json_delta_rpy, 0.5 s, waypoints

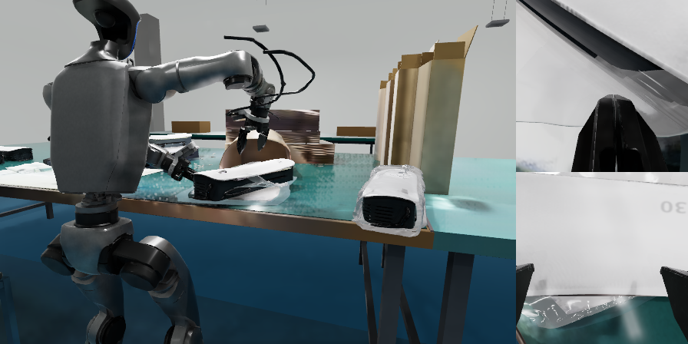R 242 -277 138, 14 29 -94, 93 -36 3, 82. L 182 -154 43, 33 -82 -47, -93 -37 1, 0. Camera -564 -562 222, 94 30 -18, 31 -95 1

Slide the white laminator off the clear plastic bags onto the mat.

{"right": {"position": {"x": 25.2, "y": 90.9, "z": -30.7}, "rotation": {"roll": -23.1, "pitch": 5.7, "yaw": -2.2}}, "left": {"position": {"x": 1.0, "y": -4.3, "z": -8.7}, "rotation": {"roll": -0.1, "pitch": -0.2, "yaw": 0.2}}}
